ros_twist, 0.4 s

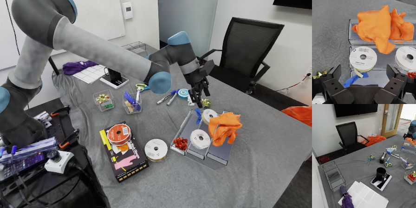R 725 -416 158, 20 -46 -87, -92 -39 0, 85. Camera 266 -729 617, 40 63 -67, 81 -58 -5

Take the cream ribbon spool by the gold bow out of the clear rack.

twist: {linear: {x: 0.006, y: -0.009, z: -0.016}, angular: {x: 0.00, y: 0.00, z: 0.00}}
gripper: {position: 0.085}
